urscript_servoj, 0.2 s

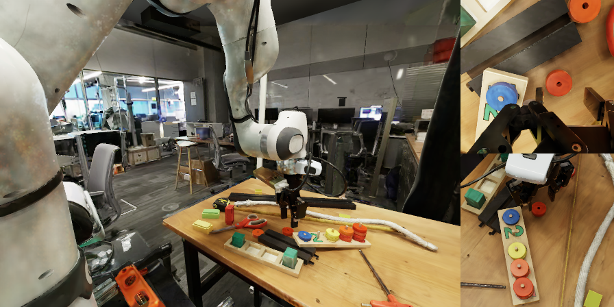R joints 0 36 2 -118 -3 155 27, 580 30 45, -1 0 -100, 36 93 -1, 49. Camera 62 -303 398, 63 75 -21, 76 -65 -3
servoj([0.0071, 0.6285, 0.0417, -2.0664, -0.0610, 2.6974, 0.4636])
rq_move(102)

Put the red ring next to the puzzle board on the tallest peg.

servoj([0.0075, 0.6161, 0.0426, -2.0817, -0.0697, 2.7044, 0.4695])
rq_move(104)
